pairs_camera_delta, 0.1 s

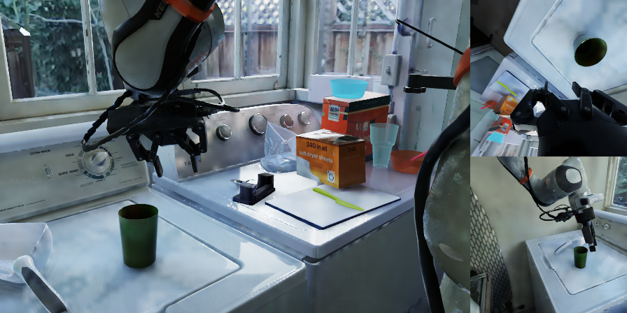R -107 25 776, 15 80 58, -99 13 8, 61. Camera 403, 0 -96 -28

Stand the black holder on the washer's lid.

position x=+34 y=-12 z=+78 rotation rx=-5.8 ry=+7.4 rz=+6.7 grip=+2
